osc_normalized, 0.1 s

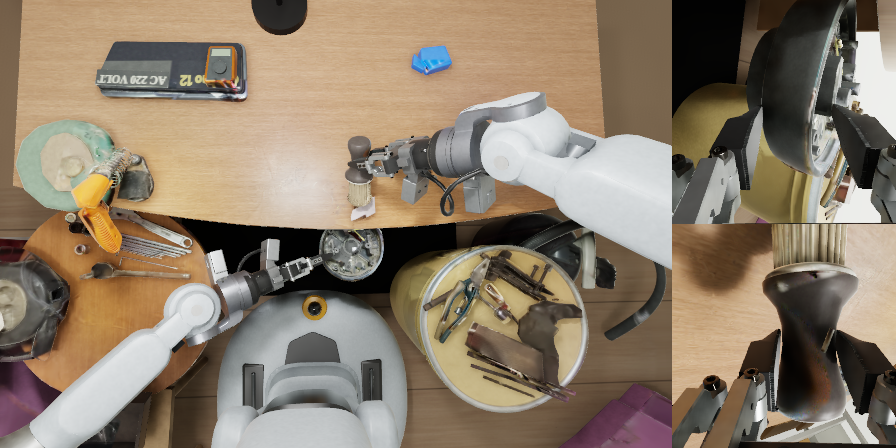R 469 -98 246, 15 61 -78, -53 71 46, 36. L 281 -31 108, 31 -83 -47, 16 -44 88, 47. Camera 306 -21 871, 7 -5 -100, -1 -100 5

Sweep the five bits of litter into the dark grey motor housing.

[-0.066, 0.000, 0.002, 0.000, 0.000, 0.000, 1.00, 0.000, 0.000, 0.000, 0.000, 0.000, 0.000, 0.94]
